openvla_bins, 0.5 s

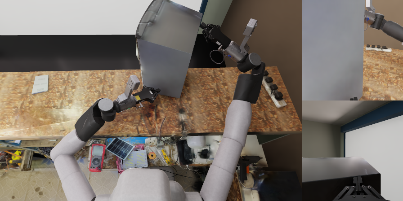R 213 -314 706, -80 -59 -5, 53 -76 38, 0. L 34 -48 814, 83 -33 45, 51 77 -38, 0. Camera 1207, 1 -45 -90

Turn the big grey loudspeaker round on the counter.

145 136 134 128 128 128 0 76 92 78 145 159 125 0
